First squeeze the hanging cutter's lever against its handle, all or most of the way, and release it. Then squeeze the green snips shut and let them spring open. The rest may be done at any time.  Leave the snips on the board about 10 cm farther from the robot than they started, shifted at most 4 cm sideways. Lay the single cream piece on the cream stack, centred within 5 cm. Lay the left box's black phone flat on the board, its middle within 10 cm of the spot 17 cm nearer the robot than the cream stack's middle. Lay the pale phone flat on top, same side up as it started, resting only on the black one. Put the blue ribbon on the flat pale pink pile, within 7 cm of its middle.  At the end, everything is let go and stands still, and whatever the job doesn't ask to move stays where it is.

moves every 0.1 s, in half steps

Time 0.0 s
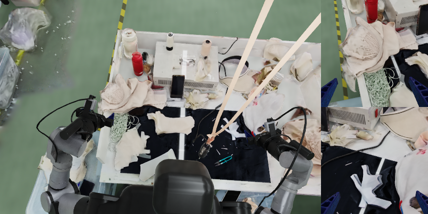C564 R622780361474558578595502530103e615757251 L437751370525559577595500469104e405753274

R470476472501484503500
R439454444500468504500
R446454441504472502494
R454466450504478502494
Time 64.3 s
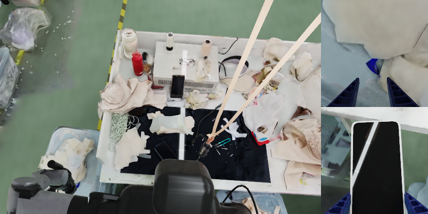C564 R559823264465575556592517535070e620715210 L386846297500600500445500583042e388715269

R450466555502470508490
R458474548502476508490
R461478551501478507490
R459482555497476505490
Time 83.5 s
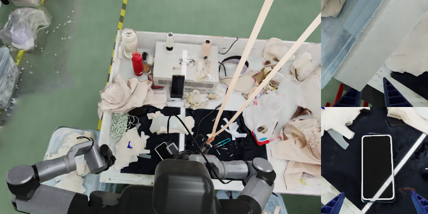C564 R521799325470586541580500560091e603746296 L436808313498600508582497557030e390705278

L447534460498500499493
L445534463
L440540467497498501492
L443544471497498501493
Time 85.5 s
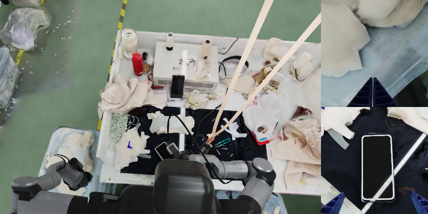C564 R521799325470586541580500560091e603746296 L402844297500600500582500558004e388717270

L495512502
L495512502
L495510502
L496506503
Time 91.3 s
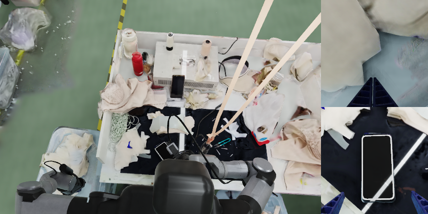C564 R521799325470586541580500560091e603746296 L391855291500600500582500557004e389724267

L490500492
L490500492
L490498492
L489498492
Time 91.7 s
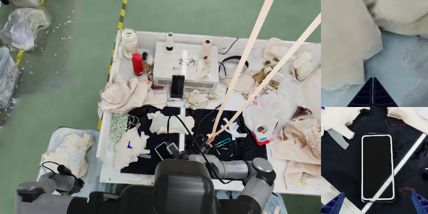C564 R521799325470586541580500560091e603746296 L389855290500600500582500557004e389724267

L490500492
L494500494
L497500496
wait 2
L501500503
L502500508
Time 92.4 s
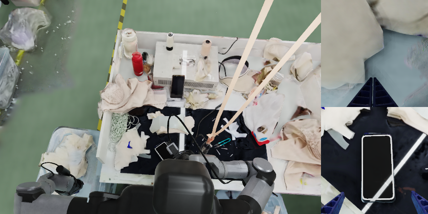C564 R521799325470586541580500560091e603746296 L388855290500600500582500558004e389724267

L503500511500502500500
L504500509
L504500509
L505500512500502500500
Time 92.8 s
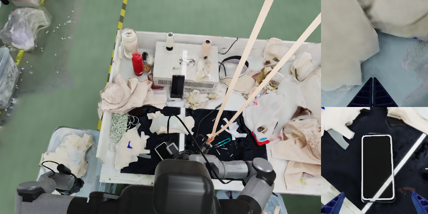C564 R521799325470586541580500560091e603746296 L389855291500600500582501557004e389724267

L506500515
L505498512
L505500512500502500500
L505500512
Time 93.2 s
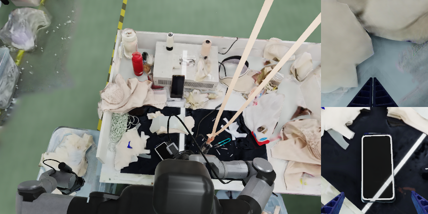C564 R521799325470586541580500560091e603746296 L390855293500600499583501556004e389725268

L506500515503504499500
L503500511
L505500512
L507500513
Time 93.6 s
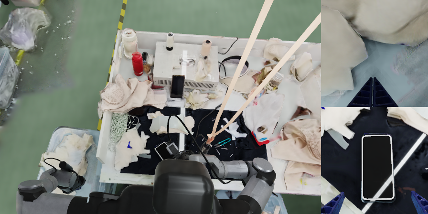C564 R521799325470586541580500560091e603746296 L390855295500600500584500555004e389725268

L506498515500502500500
L503498511
L502500513
L502500513500502500500
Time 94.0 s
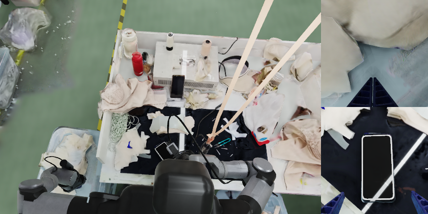C564 R521799325470586541580500560091e603746296 L391855297500600500584500554004e390726269

L503500515
L503500511
L503500511500502500500
L502500513
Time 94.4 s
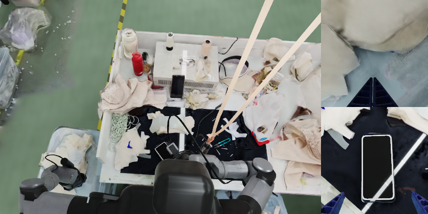C564 R521799325470586541580500560091e603746296 L391855298500600499585501553004e390727270

L501500514500504500500
L501500510
L500500512
L500498513
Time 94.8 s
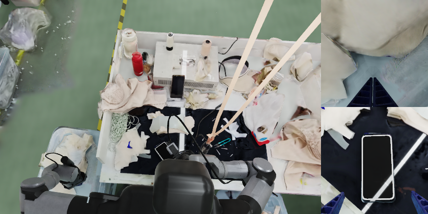C564 R521799325470586541580500560091e603746296 L391855300499600499586501551004e390727271

L499498515503502499500
L500500512
L501500510
L500500512
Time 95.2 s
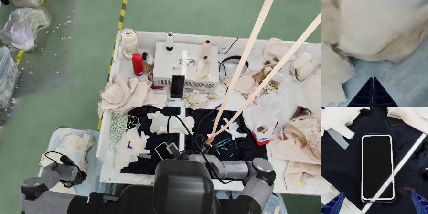C564 R521799325470586541580500560091e603746296 L391855302500600500586500550004e391728271

L499500515500502500500
L500500512
L500500512
L500500513
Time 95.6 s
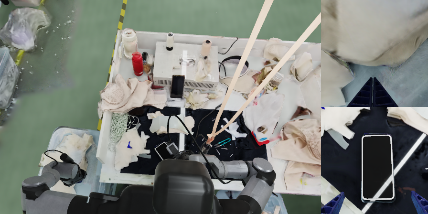C564 R521799325470586541580500560091e603746296 L390856304500600500587500550004e391729272

L499498515500502500500
L499498511
L498500508
L494500506
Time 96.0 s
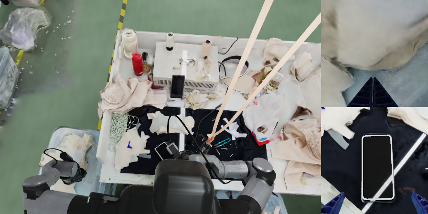C564 R521799325470586541580500560091e603746296 L389855305499600500587501549004e391729273

L495500509
L493500505
L494500503
L490498501
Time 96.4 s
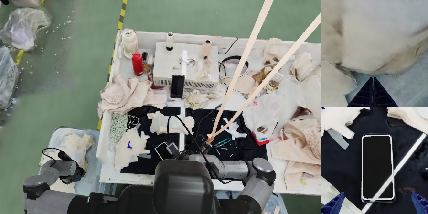C564 R521799325470586541580500560091e603746296 L388855306499600500587500549004e391730273

L494500499
L494500499
L492500498
L492500498
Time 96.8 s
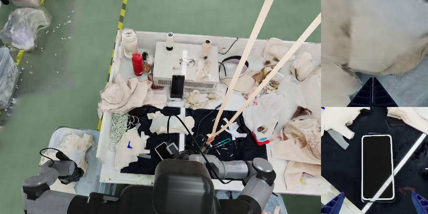C564 R521799325470586541580500560091e603746296 L386855306499600500587501549004e391730272

L492500493
L495500493
L495500493
L497498494
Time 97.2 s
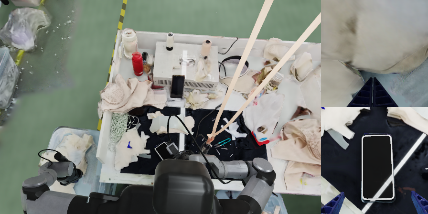C564 R521799325470586541580500560091e603746296 L385855304499600500587501549004e391730272

L495498493
L497500494
L498500492
L495500493
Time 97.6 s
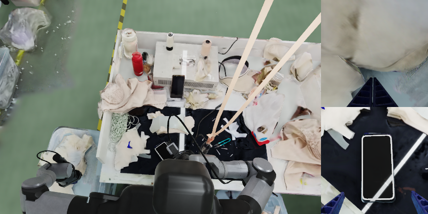C564 R521799325470586541580500560091e603746296 L384855302499600500587501549004e391729271

L497500494
L498500495
L495498493
L497498494
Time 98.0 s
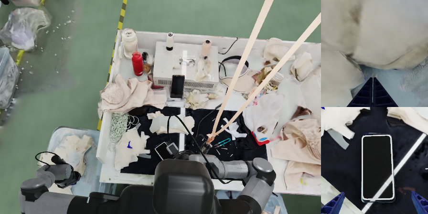C564 R521799325470586541580500560091e603746296 L382855301499600500587501549004e391729270

L498500495
L499500493
L498500492
hold
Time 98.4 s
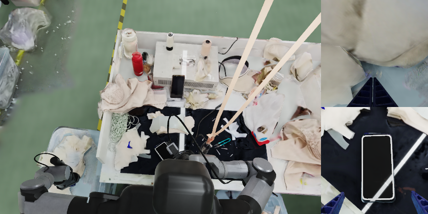C564 R521799325470586541580500560091e603746296 L382855299499600500587501549004e390728269

hold
L503498504
L503498504
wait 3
L484462500507498504500
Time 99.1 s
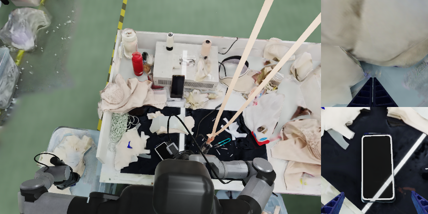C564 R521799325470586541580500560091e603746296 L382854299499600501587500549004e390726269

L466426500514494508500
L444440494518492512500
L440474492522490514500
L449490488517492511500
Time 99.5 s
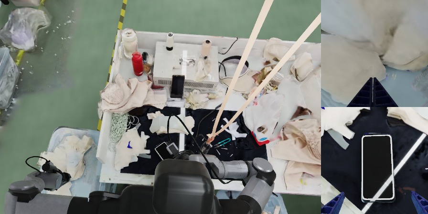C564 R521799325470586541580500560091e603746296 L370844300490598515583500555004e387715266

L447494489515492510500
L435498494520488513500
L437500491516490513500
L442504493514492512500
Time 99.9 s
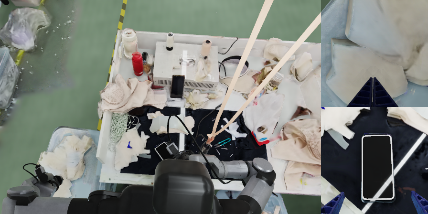C564 R521799325470586541580500560091e603746296 L359844299480595526580500561004e387716261

L433504502516490516500
L431506497516488516500
L441508500512490511500
L453508502510494508500
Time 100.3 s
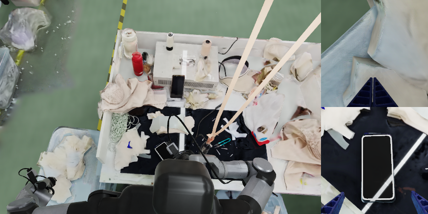C564 R521799325470586541580500560091e603746296 L347845300471589534575500566004e388723253

L464508508506496506500
L471510503504498505500
L477506505504498505500
L482506499
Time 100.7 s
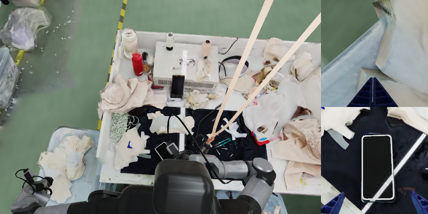C564 R521799325470586541580500560091e603746296 L342847301467587536574500567004e389727253

L485504503
L484504500501500503500
L487504500503500504500e503512495
L488504500
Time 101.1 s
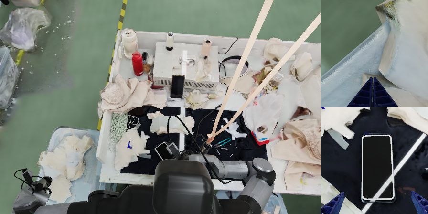C564 R521799325470586541580500560091e603746296 L340848301466586538574499567004e390729254

L487502500501498503500
L488500500
L496502500
hold
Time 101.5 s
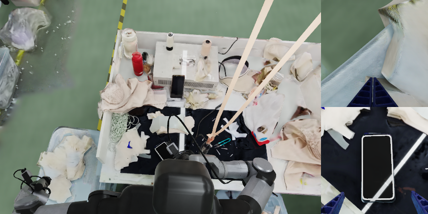C564 R521799325470586541580500560091e603746296 L338848302465586538573500568004e390730255

hold
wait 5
L499504502
L498508504
L495508504
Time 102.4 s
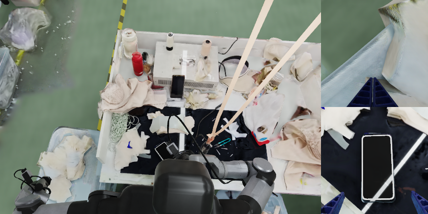C564 R521799325470586541580500560091e603746296 L338849302465586538573500568004e390731256

L496506503
L496506503
L495508504
L495510504
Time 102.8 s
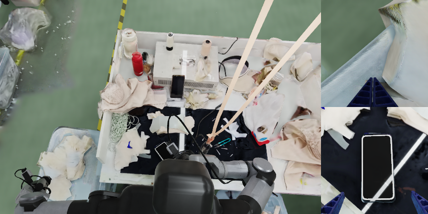C564 R521799325470586541580500560091e603746296 L337850303465586538573500568004e391732259

L496506503
L496508503
L495508504
L495510504
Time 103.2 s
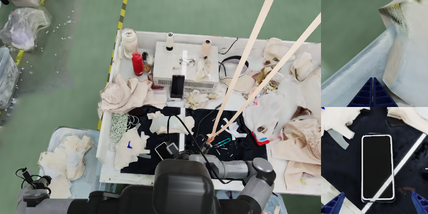C564 R521799325470586541580500560091e603746296 L337852303465586538573500568004e391734262

L496506503
L496506503
L495508504
L495510504
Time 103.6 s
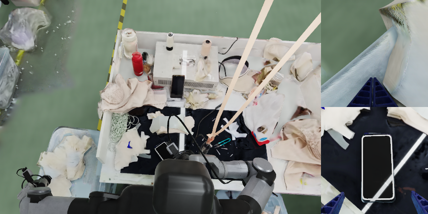C564 R521799325470586541580500560091e603746296 L336854304465586538573500568004e392736264

L496506503
L497506501
L498508499
L503506495
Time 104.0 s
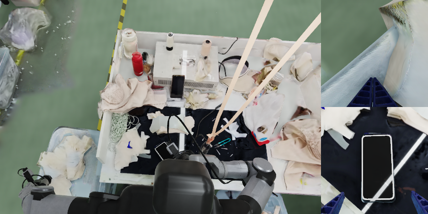C564 R521799325470586541580500560091e603746296 L336855304465586538574500568004e393738265

L505500491
L508500490
L509500491
L510500490
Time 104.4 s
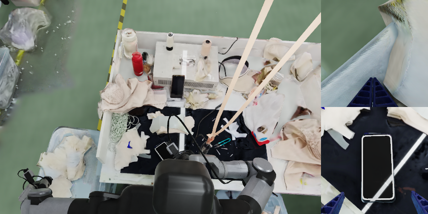C564 R521799325470586541580500560091e603746296 L337855303465586538574501567004e393737263

L510500490
L508500490
L508500490
L510502490
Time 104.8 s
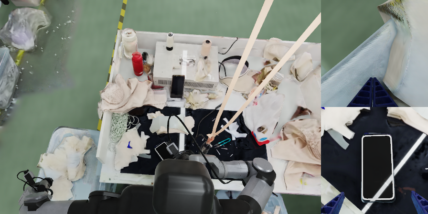C564 R521799325470586541580500560091e603746296 L338855301465586538574500568004e392737259

L510502490
L510502490
L510502490
L508502493
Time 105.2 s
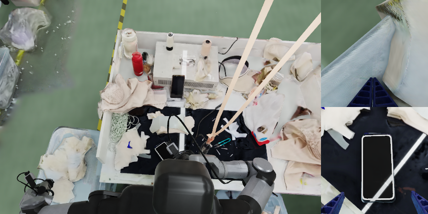C564 R521799325470586541580500560091e603746296 L340855299465586538573500568004e392737255

L504502497
hold
hold
hold
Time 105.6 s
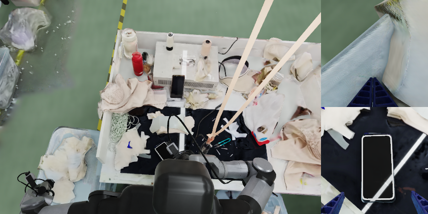C564 R521799325470586541580500560091e603746296 L340855299465586538574500568004e392736254

hold
L498480499
L496462500
L498450504
L504450502
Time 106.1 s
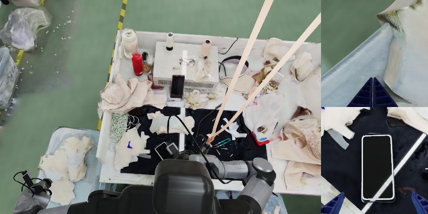C564 R521799325470586541580500560091e603746296 L339848299465586537573501568004e390730250

L514436496501500498525
L524422490500500500525
L529414489502502501538
L531412489503502499526
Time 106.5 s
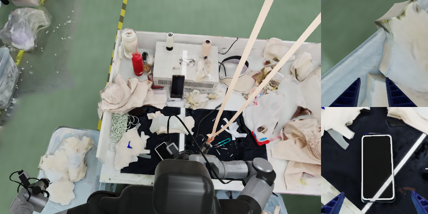C564 R521799325470586541580500560091e603746296 L344832297465586538573500568044e389718241

L519448494500500500514
L509486500
hold
hold
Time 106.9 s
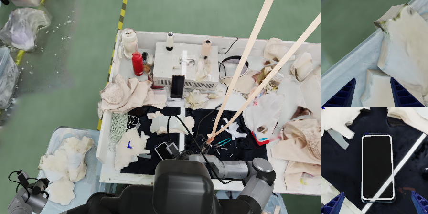C564 R521799325470586541580500560091e603746296 L345828296464586537573500568052e390713238

hold
hold
hold
hold
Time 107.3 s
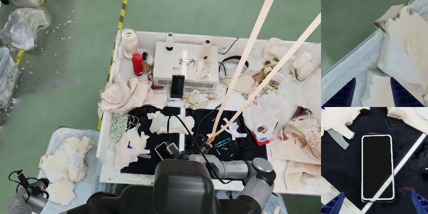C564 R521799325470586541580500560091e603746296 L345828296464586537573500568052e390713238

hold
hold
hold
hold
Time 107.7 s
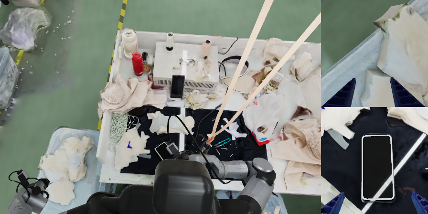C564 R521799325470586541580500560091e603746296 L345828296464586538573500568052e390713238

hold
hold
hold
hold
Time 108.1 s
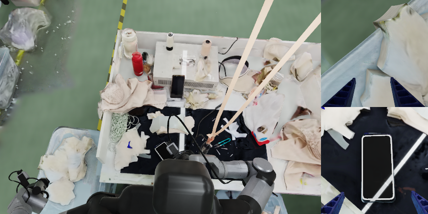C564 R521799325470586541580500560091e603746296 L345828296464586538573500568052e390713238

done
